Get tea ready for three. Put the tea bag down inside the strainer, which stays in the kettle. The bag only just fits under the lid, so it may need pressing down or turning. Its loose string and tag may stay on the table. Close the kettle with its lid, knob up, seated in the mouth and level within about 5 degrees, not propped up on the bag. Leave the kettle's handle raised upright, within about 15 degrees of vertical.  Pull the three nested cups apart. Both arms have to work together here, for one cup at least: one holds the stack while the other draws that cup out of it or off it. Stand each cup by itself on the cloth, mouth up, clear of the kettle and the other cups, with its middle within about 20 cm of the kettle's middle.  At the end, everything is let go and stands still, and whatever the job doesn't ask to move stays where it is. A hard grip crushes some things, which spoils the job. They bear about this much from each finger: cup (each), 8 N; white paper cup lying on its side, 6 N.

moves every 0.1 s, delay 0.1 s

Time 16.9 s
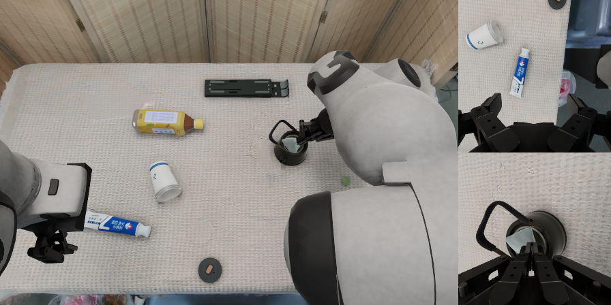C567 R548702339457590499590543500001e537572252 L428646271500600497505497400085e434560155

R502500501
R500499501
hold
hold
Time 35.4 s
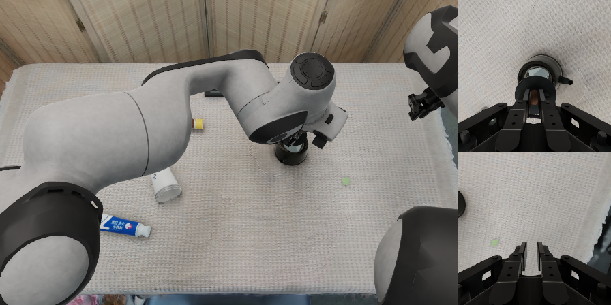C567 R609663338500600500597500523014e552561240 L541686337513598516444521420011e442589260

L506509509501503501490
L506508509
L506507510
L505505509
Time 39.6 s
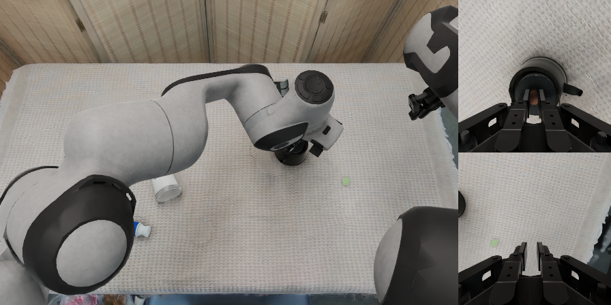C567 R609663338500600500597500523014e552561240 L543700339511598515439519423011e447597264

L500504497501498497490
L499504497501498498490
L498505496501498498490
L499505496498497500490
L499506497495497502490
L500506498492497504490
L502506499490497506490
L505506499489498505490
L506506500488499505490
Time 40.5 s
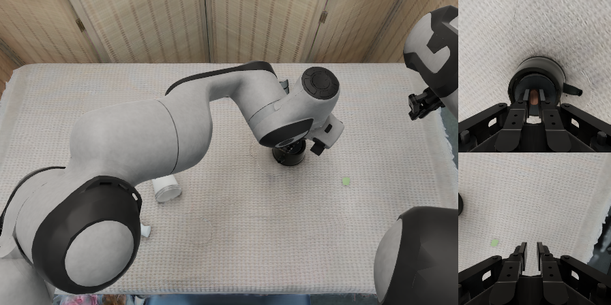C567 R609663338500600500597500523014e552561240 L542701338504599511440512421011e449599264

L507507500489499503490
L507508501490499502490
L507508501493500500490
L507506500495500499490
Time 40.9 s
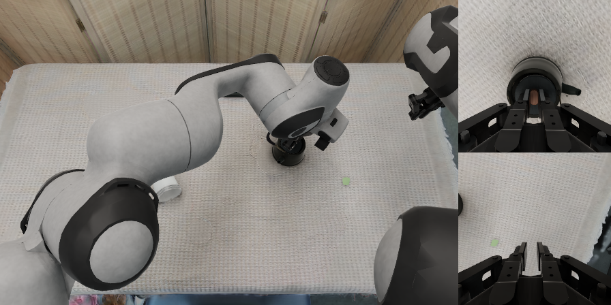C567 R609663338500600500597500523014e552561240 L542702339498600504440502420011e453603265

L506504499496500498490
L505504498496500498490
L504504498496500498490
L504504498496499498490
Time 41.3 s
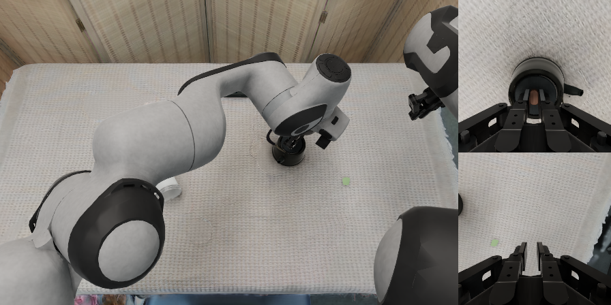C567 R609663338500600500597500523014e552561240 L543702339498600502440501420011e455605265

L504504498497499498490
L503503498
L503503498
L503503498
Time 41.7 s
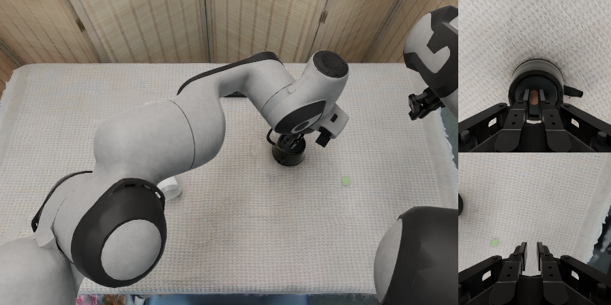C567 R609663338500600500597500523014e552561240 L543703339499600500440499420011e455606265

L502503499
L502503499
L501503499
L501503499
L501503499
L501503499
L501503499
L501503499
L501503499
L501503499
L501503499
L501502499500500500520
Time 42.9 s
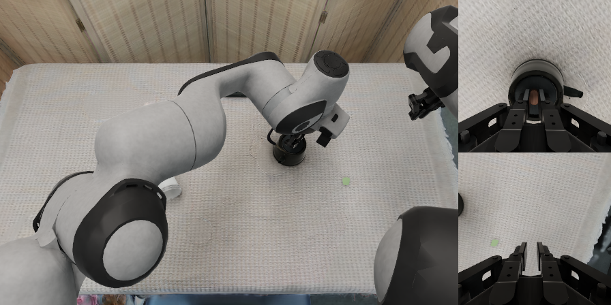C567 R609663338500600500597500523014e552561240 L543703339500600500440499420011e455606265

L501502499500500500520
L501502499500500500519
L500501500501500500510
L498500502
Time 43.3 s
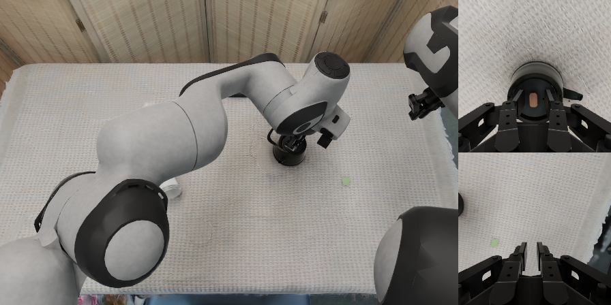C567 R609663338500600500597500523014e552561240 L544703338500600499440499420029e456606265

L498499502
L498500502
L498500501
L498500501
L498500502
L498500501
L498500501
L498500501
L498500501
L497500501
R500500500500500500515 L497485501
R500500500500500500515 L497470501
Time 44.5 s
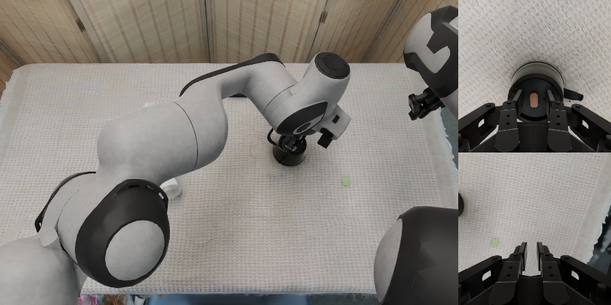C567 R609663338500600500597500523016e552561240 L544703338500600499440499420030e456606265

R500500500500500500512 L497455501
L497456501
L486450497500502500500
L475449492499503501500
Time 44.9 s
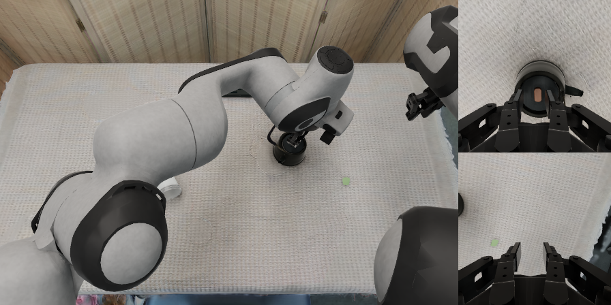C567 R609663338500600500597500523030e552561240 L545698340501600501440502420030e455604264

L467450489498504502500
L455462484498506503500
L447473480498508503500
L441484476498509503500
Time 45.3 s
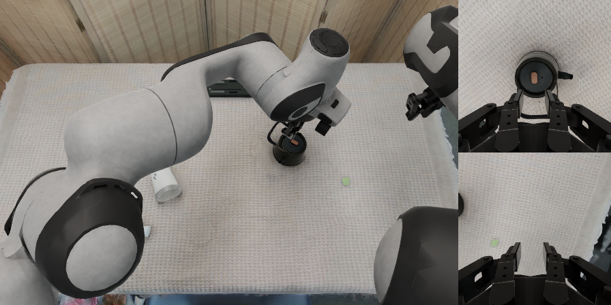C567 R609663338500600500597500523030e552561240 L539688340502600501438502422030e449598263

L454488478498507502500e467461484
R488502503498497499500 L454490478499507502500e469461481
R476505506497494497500 L454490477500508502500
R465507508495492495500 L448491477501509502500
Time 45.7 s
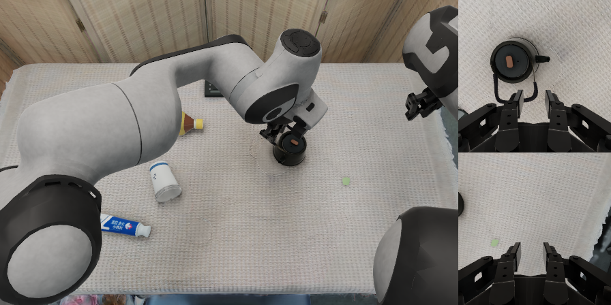C567 R608663338501600500597499524030e551561240 L527688337502600499433501426030e440591261

R471506507496494496500 L457489480501506502500
R470507508496494496500 L455489480501506502500
R472508508496494496500 L453490478501507502500
R469509508495493495500 L449491476500509502500
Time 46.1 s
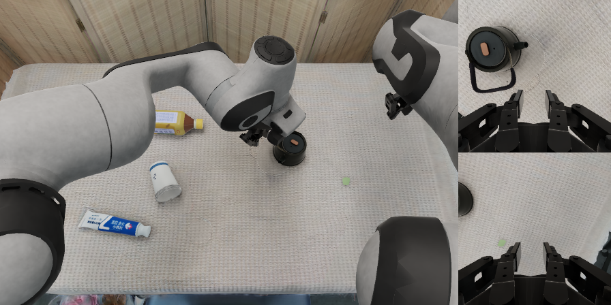C567 R598665340505600496595496532030e548561239 L516689335502600500429501430030e433585258

R477508506496495496500 L459491479500507502500
R475508507495495495500 L457491479500507502500
R473509507494494495500 L455492479501507502500
R469510509493493494500 L451492477501509502500
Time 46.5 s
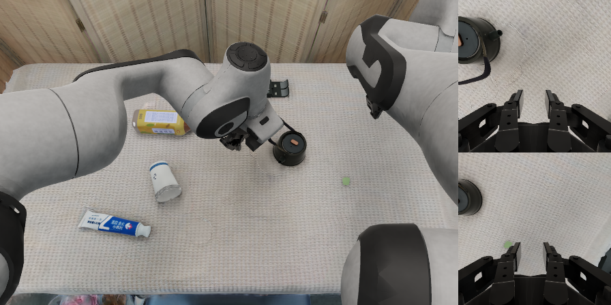C567 R589666342509599494592494538030e545562240 L505690332502600500425501434030e426580254

R476508507494495496500 L460492479500507502500e487471471
R475507509494495495500 L457492479500507503500e488471469
R475506510493494495500 L455493478500507503500
R470506512492493494500 L449494478501508503500
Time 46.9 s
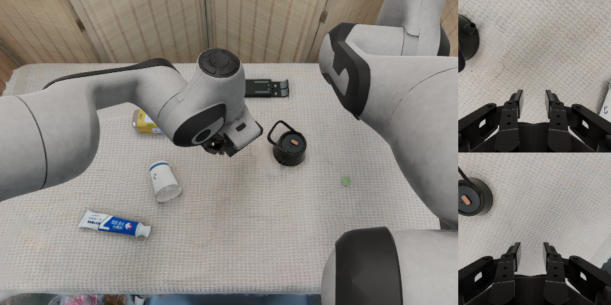C567 R580669343513599491589492545030e542563240 L494690329503600499421502439030e420576249

R477505510494495495500 L459493480501506503500
R475506511493495494500 L456494479501507503500
R474507511493494494500 L455495478500508503500
R470508512492493494500 L451496477500509503500
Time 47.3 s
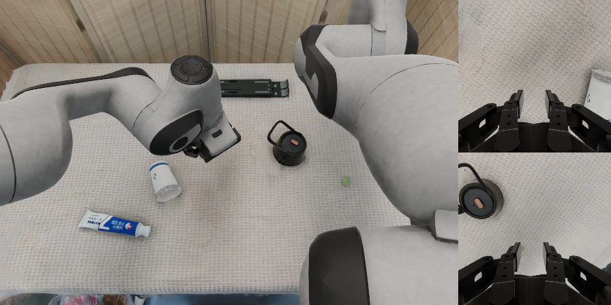C567 R571670344517598488585491552030e538565242 L483691326503600500417502444030e416572244

R477506511493495495500 L461496480500506503500
R475507512493495495500 L459497479500506503500e499478469
R474507512492495494500 L457497478500507503500e500477468
R470508513492494494500 L451497477500508504500
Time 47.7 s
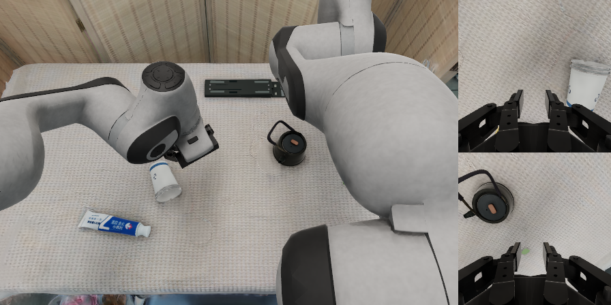C567 R562672346522596484581491558030e534568244 L472692323503600500414503449030e412569239

R477507512493495495500e489517518 L460496479501507504500
R475508512493495495500 L458497479500507504500
R473508512492494495500 L457498478500507504500
R469508514491494495500 L452500477500508504500
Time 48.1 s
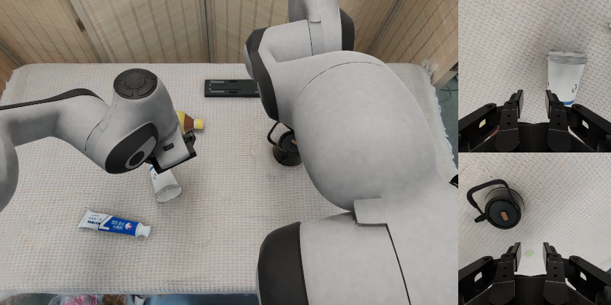C567 R553673347527595481576491564030e530571247 L461692320503600500411503454030e409566233

R478507513493495496500 L462499479500506504500
R474509515492495495500 L474499482499504504500
R471511515491494495500 L487498484499503504500
R470510515491493495500 L495496486499502503500
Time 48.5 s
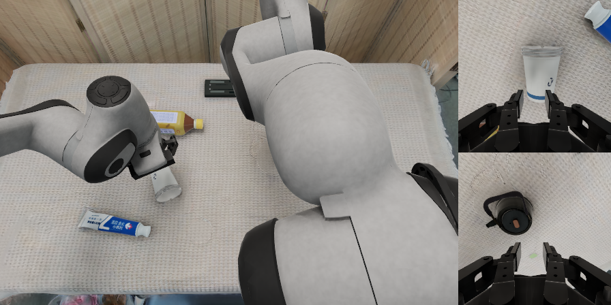C567 R543675349531592478572493569030e526575250 L451693318503600501409503458030e407564229

R464512517490492495500 L497496487499502503500
R462514517489491495500 L495496488499502503500
R466513517490491496500 L493497489500501504500
R469522517490491496500 L494498493500500503500
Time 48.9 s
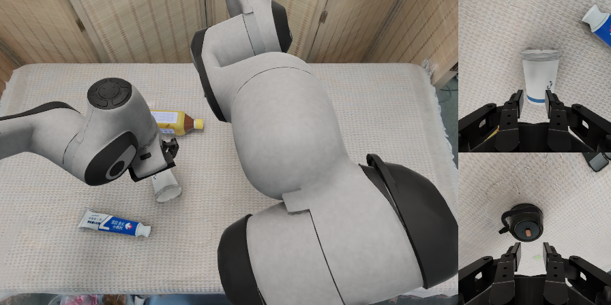C567 R532677350537589474567495574030e521582254 L451692316502600500408502460030e408563228

R472529517489491497500 L496499496
R481527515491493498500e499544529 L498499499
R489531513493495499500e502538526
R496531511495497500500 L501500502
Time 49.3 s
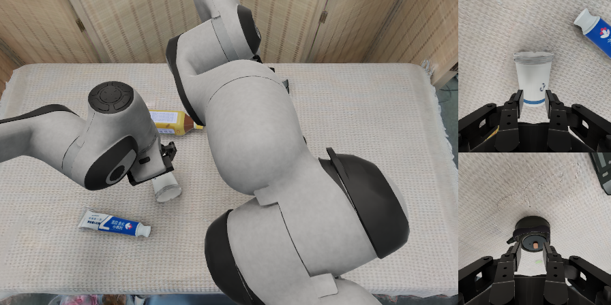C567 R522683352542586471561497579030e517592259 L450692314499600500408499460030e411561226

R500529508496499501500 L502501502
R501521507497499501500 L503501502
R500519506 L503501502
R498517506 L503501502
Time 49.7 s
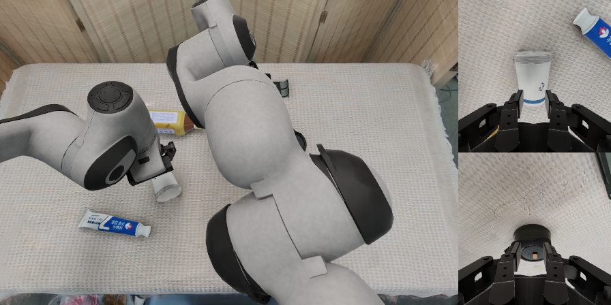C567 R522690353543585469560498580030e517597262 L450692314499600500408499460030e411561226

R498517506 L503501502
R498518507 L503501501
R498519507 L503501501
R498519507 L502501501
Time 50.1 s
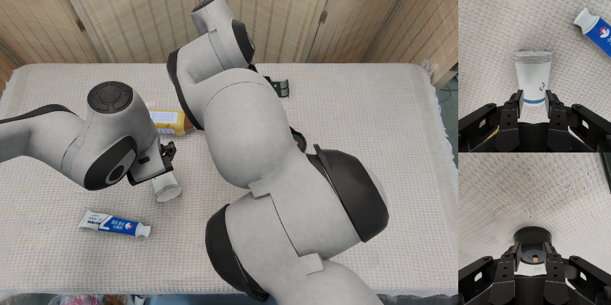C567 R522693353544584469560498580030e516598263 L450692314499600500408500460030e411561226

R498519507 L502501501
R498518507
R498515507
R497512507 L500499502
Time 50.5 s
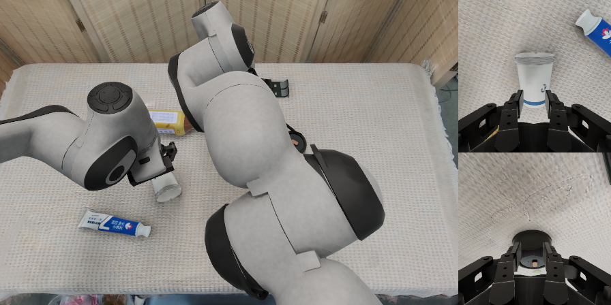C567 R522695353545584469560498580030e516599263 L450692314501600500408501460030e410562226

R497510507 L499499502
R497508507
R497508507
R497509507
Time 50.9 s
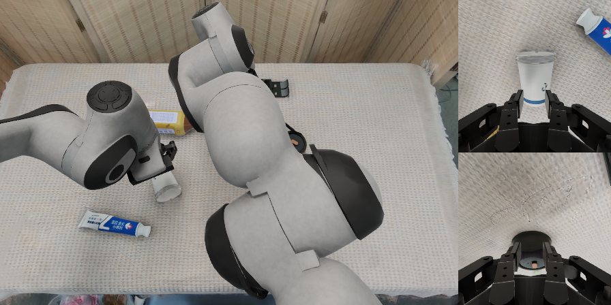C567 R522696353545584469559498580030e516600263 L450692314501600500409501460030e410562226

R497508506
R498507504
R498504502
R498501501
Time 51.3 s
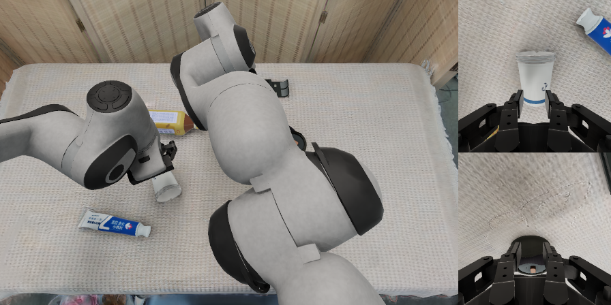C567 R522698355543585469560499580030e517602265 L450692314501600500409501460030e410562226

R498499499
R499498499
R500498498
R501498498
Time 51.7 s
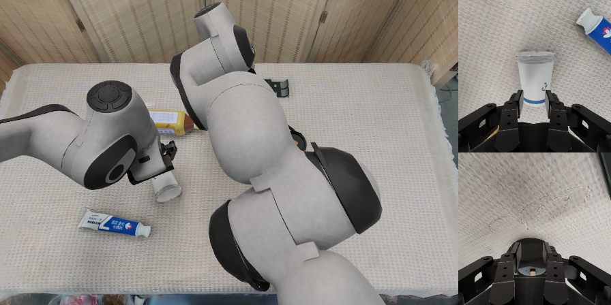C567 R521699355542585469560500580030e517602265 L450692314501600500409501460030e410562226

R501498497
R501498497
R501498497
R501498497
R501498497
R506507492 L500500500500501501540
R511515488 L499500500500501501540
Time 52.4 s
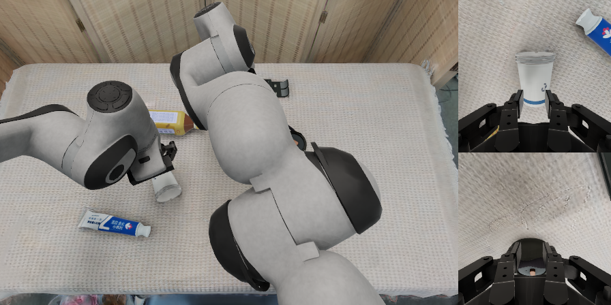C567 R522699355542585469560500580030e517602265 L450692314501600500409501460031e410562226

R516523484 L499499501500500501540
R518528483 L499499501500500500540
R516521484 L499499501500500500535
R512512486 L500500500500500500527
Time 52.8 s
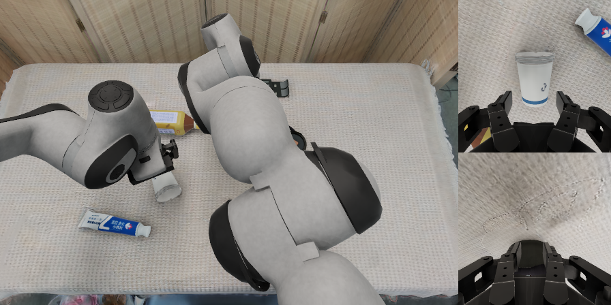C567 R526705352543584467560501580030e517602265 L450692314500600500408500460062e410562226

R508501489 L500500500500500500518
R505494492 L500500500500500500510
R504489494
R504487495
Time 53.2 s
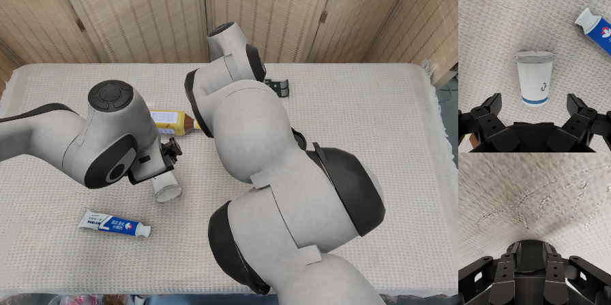C567 R529707349542584466561501580030e517600264 L450692314500600500408500460085e410562226

R505484495
R505483495
R506481494
R507479493503499501500
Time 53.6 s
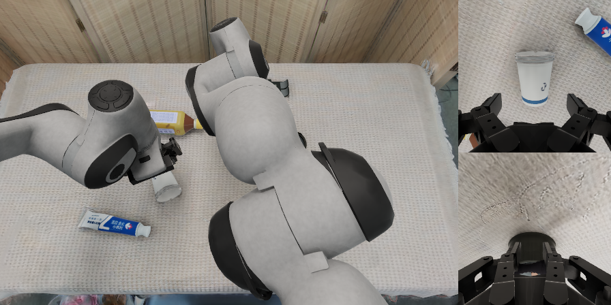C567 R529703349541585467561502579030e518597263 L450692314500600500408500460085e410562226

R510477492505498503500
R511475490508498506500
R514475487509498508500e519450472
R516475483510499510500e524447469
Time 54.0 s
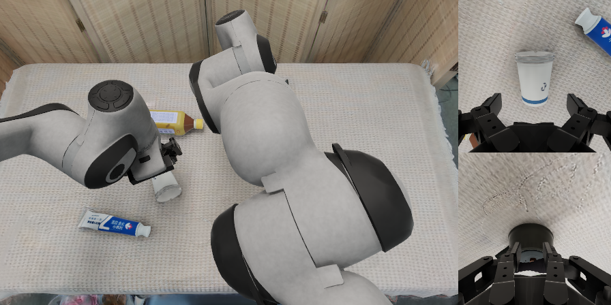C567 R531698348538588470561501579030e520590259 L450692314500600500408500460085e410562226

R517479480510499510500
R517483479509499509500
R515488480508498508500
R510493484505498505500
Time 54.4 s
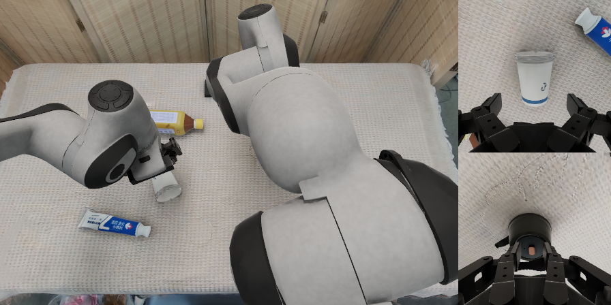C567 R536691346529593477561501579030e525579253 L450692314500600500408500460085e410562226

R508497486504498504500
R507499488504498503500
R508500490505498503500
R509499490505498503500
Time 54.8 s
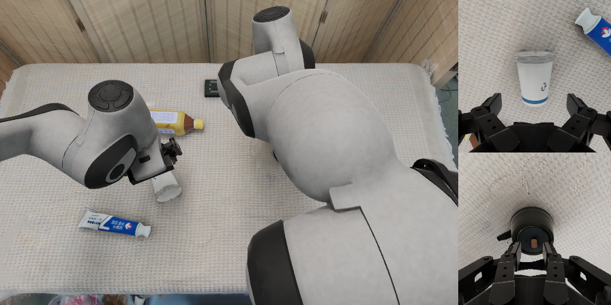C567 R538690343524595480561501579030e529574249 L450692314500600500408500460085e410562226

R510498490505498503500
R509497491504499503500
R506498493503499502500
R504499495503499501500
